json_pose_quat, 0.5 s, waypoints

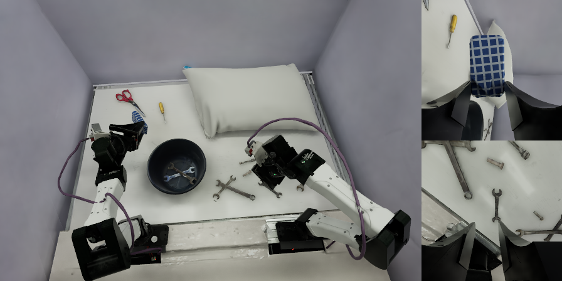R 169 -169 136, 26 29 -92, 76 -65 1, 37. L 363 303 193, 96 -15 -23, 19 -26 95, 53. Camera -111 41 969, 47 -1 -88, -3 -100 -1
{"right": {"position": [0.169, -0.169, 0.136], "rotation": [0.078, -0.889, -0.412, -0.182], "gripper": 0.037}, "left": {"position": [0.363, 0.303, 0.193], "rotation": [0.422, 0.649, 0.440, 0.455], "gripper": 0.053}}

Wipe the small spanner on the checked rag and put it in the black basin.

{"right": {"position": [0.160, -0.215, 0.095], "rotation": [0.079, -0.891, -0.414, -0.167], "gripper": 0.038}, "left": {"rotation": [0.422, 0.649, 0.441, 0.454], "gripper": 0.012}}
